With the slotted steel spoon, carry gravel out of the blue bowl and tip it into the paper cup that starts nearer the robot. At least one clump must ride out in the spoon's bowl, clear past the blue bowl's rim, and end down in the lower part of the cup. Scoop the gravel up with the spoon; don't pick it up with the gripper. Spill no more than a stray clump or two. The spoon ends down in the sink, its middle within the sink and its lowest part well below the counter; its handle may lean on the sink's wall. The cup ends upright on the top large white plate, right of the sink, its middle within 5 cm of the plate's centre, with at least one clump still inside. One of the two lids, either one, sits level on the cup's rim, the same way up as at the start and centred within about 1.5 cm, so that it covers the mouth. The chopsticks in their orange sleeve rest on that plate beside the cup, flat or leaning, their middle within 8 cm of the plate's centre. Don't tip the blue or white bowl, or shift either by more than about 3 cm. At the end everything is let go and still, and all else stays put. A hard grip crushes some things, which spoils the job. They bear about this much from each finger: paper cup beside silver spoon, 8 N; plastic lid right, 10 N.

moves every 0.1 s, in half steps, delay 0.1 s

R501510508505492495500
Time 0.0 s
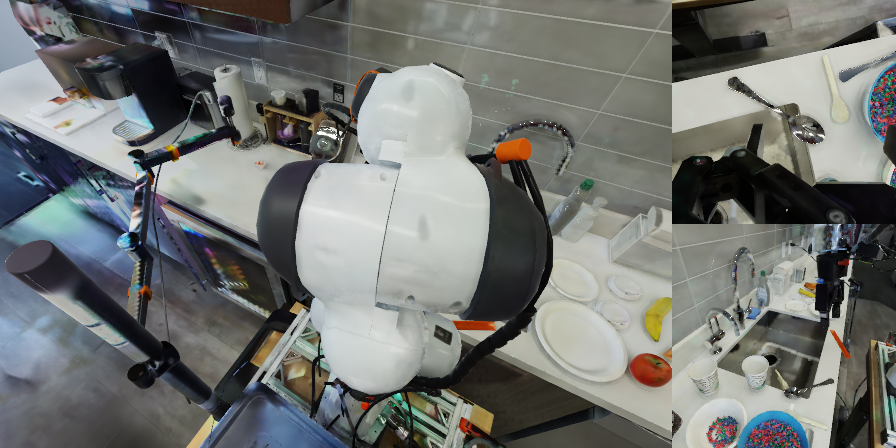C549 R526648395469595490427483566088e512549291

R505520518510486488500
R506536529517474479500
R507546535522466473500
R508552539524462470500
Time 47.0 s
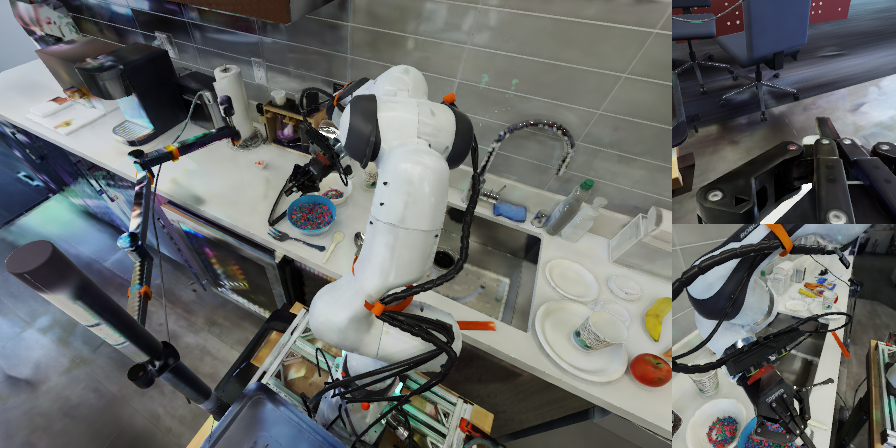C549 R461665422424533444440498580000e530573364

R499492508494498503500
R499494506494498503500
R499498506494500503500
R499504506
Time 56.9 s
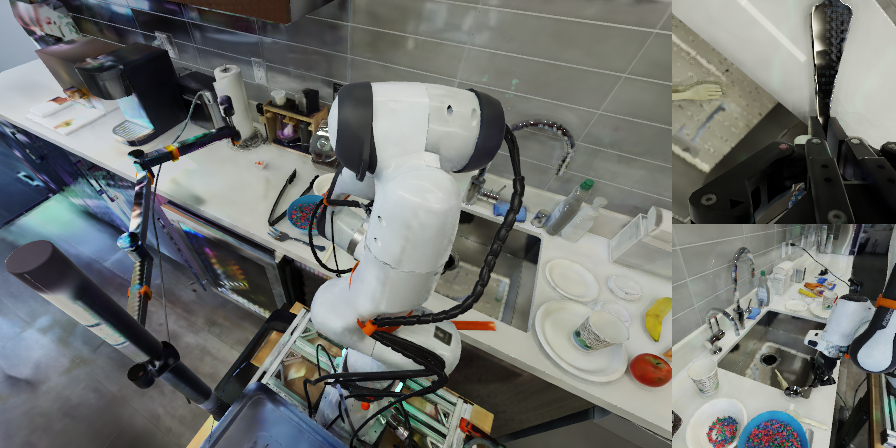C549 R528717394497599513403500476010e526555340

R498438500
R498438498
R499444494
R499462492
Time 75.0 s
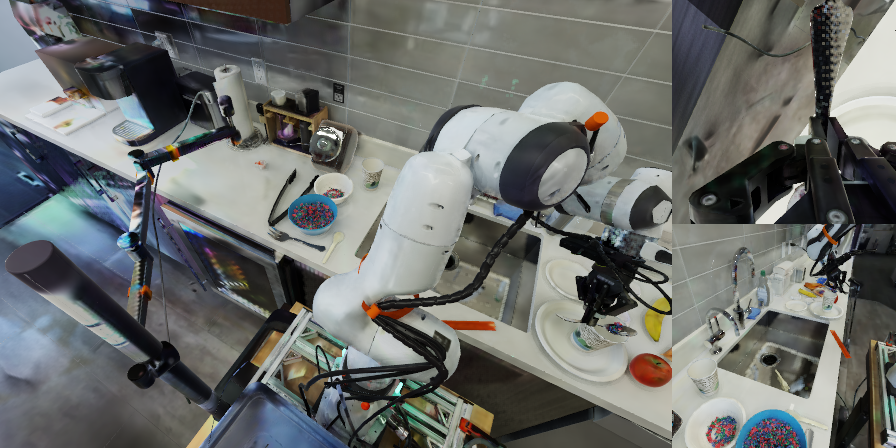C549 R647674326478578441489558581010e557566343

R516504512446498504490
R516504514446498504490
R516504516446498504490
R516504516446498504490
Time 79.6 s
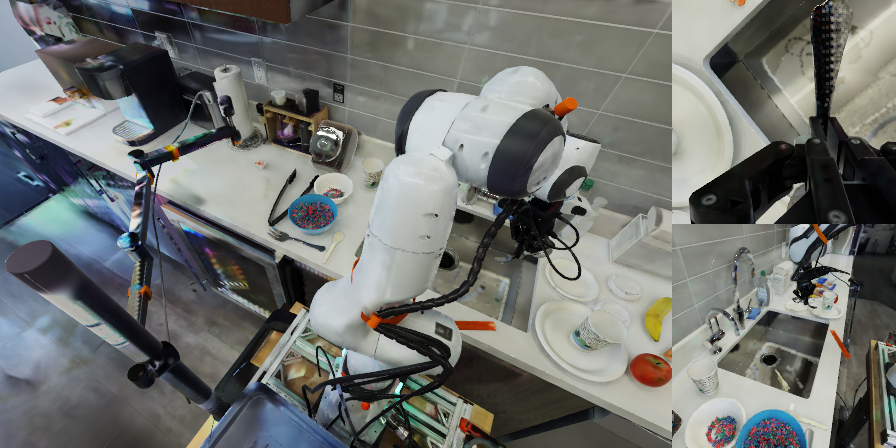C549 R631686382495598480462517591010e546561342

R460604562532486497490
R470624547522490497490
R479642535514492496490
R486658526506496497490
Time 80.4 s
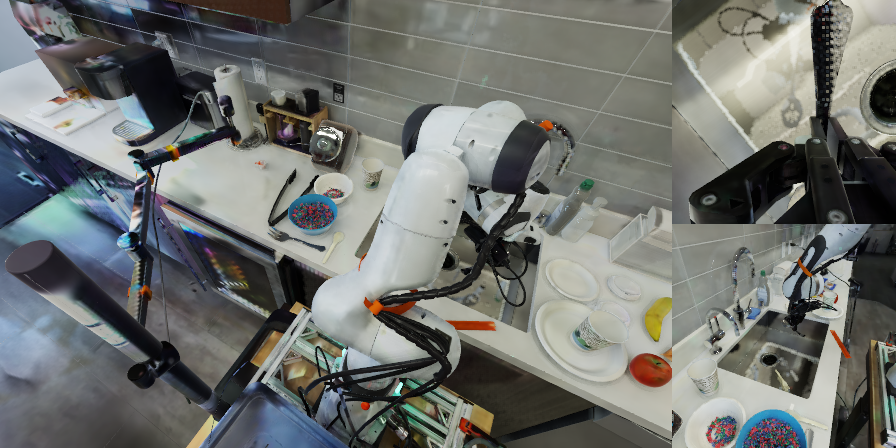C549 R621720395495600497456500590010e553572354

R505650523
R509632517
R512618512
R512594510
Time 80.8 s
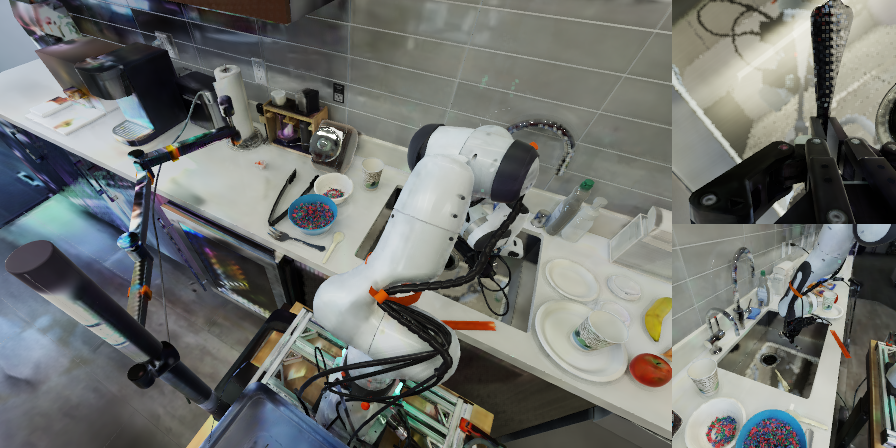C549 R620743397495600496455501589010e560587363

R511576508
R507554509
R505540509
R503526508
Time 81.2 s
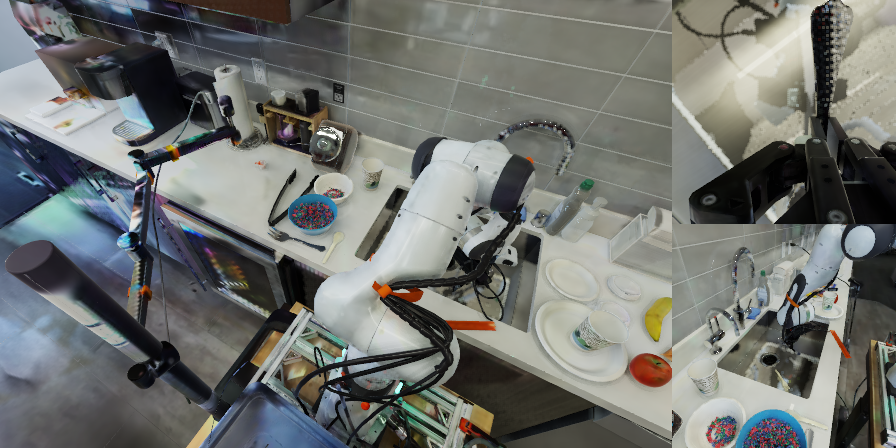C549 R621753397495600496455501589010e563596366

R503518508
R501512506
R501510504
R498510502
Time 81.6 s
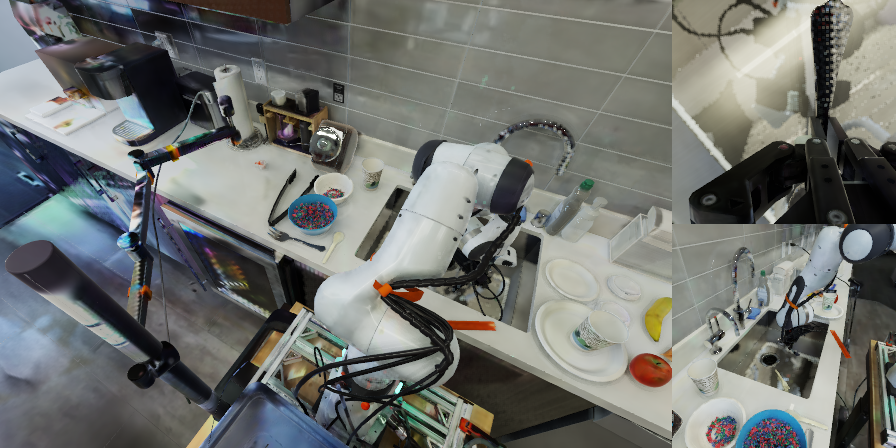C549 R622754398495600496455501589010e564598366

R498510502
R498510500
R498508498
R500504498
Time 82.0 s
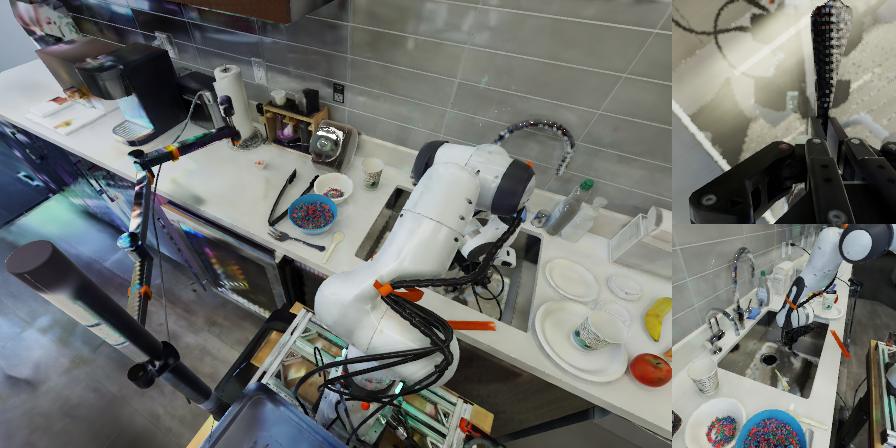C549 R622756399496600497455501589010e565598366

hold
hold
hold
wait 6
R498496500500500500528
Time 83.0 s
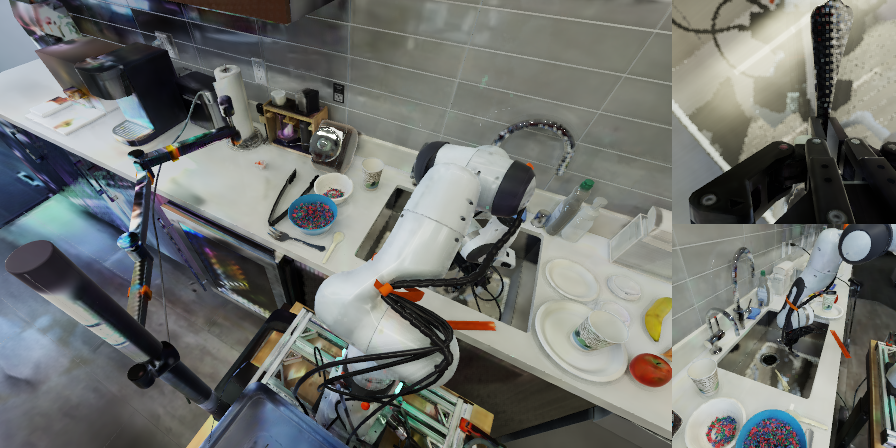C549 R622756398496600498455501589010e565599366

R498496500500500500528
R498496500500500500527
R498496500500500500518
R498498500500500500509
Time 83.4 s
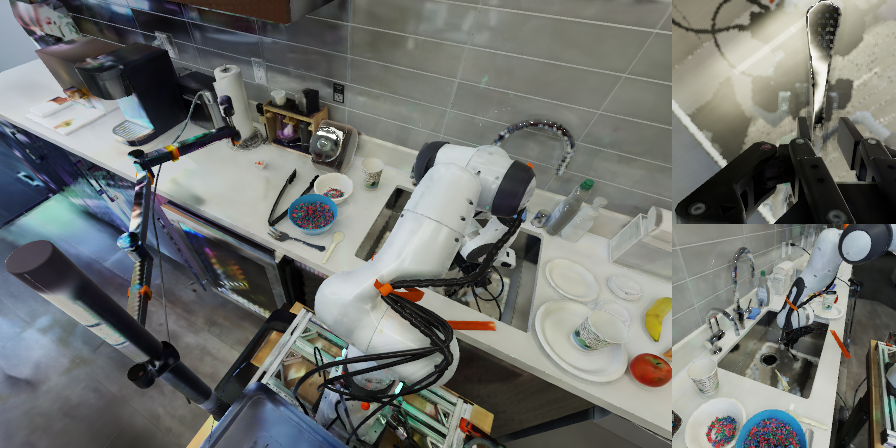C549 R622756398496600498455500589028e565598366

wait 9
R497474496
R497450496
R496412486500502502500
R492382475501504504500
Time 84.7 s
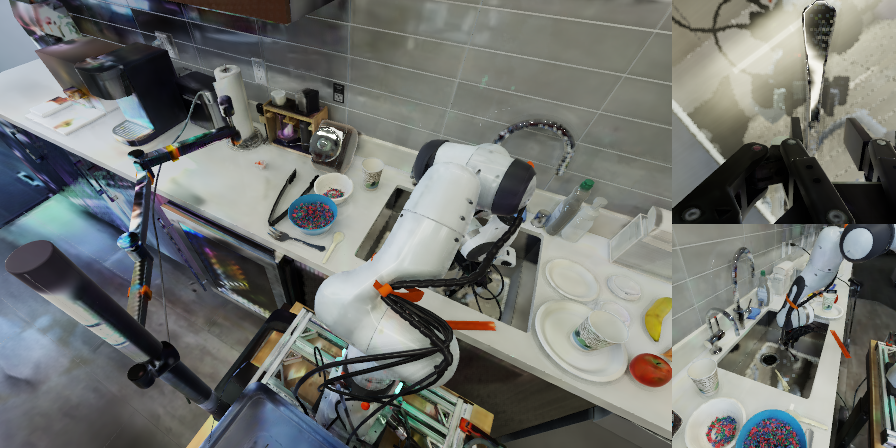C549 R621755399497600498455500589038e565597366

R480360442503514508500
R468350416506522511500
R456346393508528515500
R449344384509530517500
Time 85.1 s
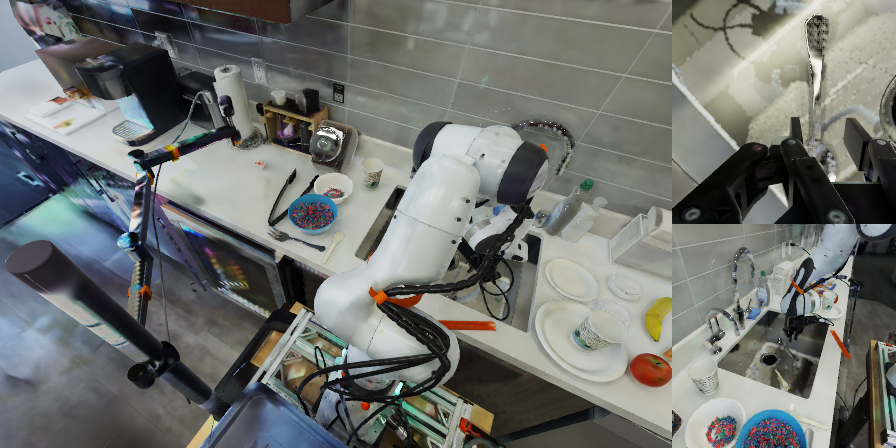C549 R622739395496600501459498591038e561584360

R446346380510530517500
R447348382510530515500
R454370377507532509500
R461392368503536504500
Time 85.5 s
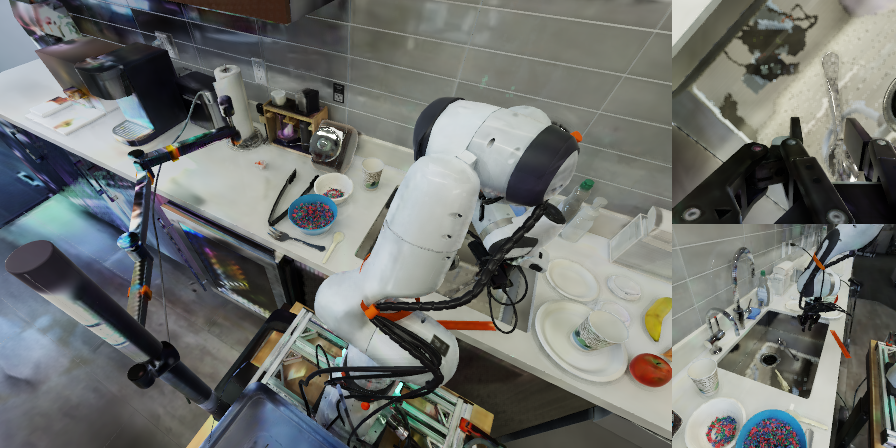C549 R616716377490599507475491596038e553564342

R472430350491538493500
R483462339484540488500
R481494355484534484500
R474518378486530484500
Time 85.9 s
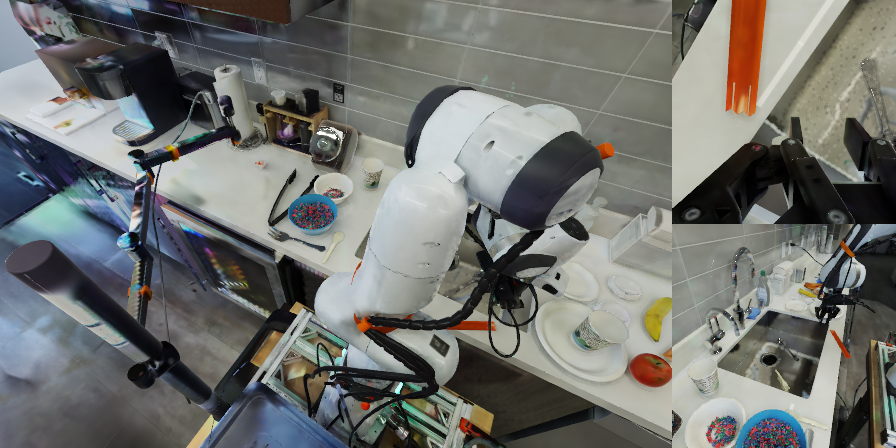C549 R613707355493600504492495600038e546554327

R471528423490520487500
R473530455495512493500
R490518483497506494500
R506506497499504496500
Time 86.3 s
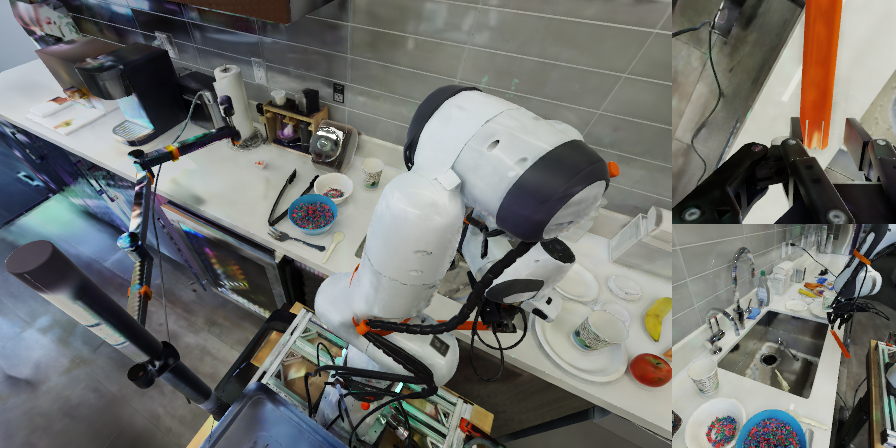C549 R608710342498600500500500600038e545553323

R516500502
R521498503
R520498501
R520498501
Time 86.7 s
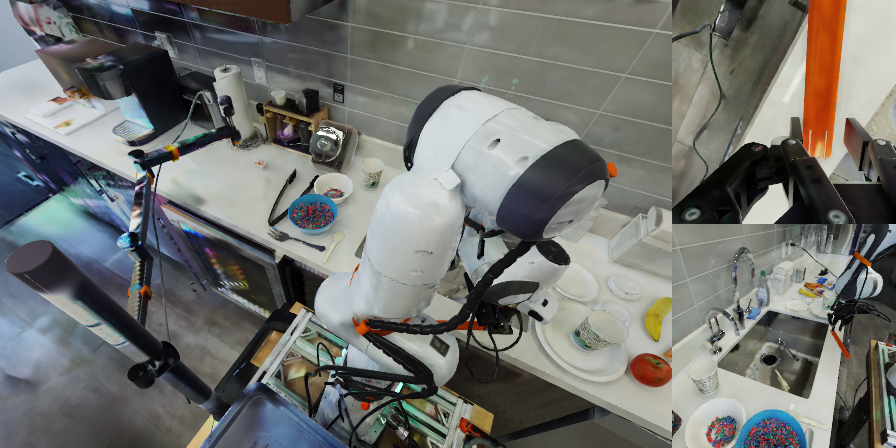C549 R606711341498600500501500600038e544553323

R518500501
R516500502
R512502500
R508504499
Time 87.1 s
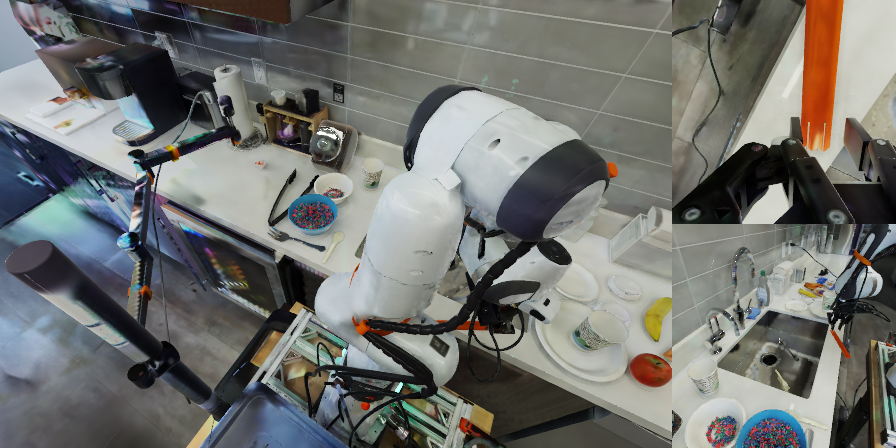C549 R607711341499600501502499600038e545553323

R504504497
R500504498
hold
hold
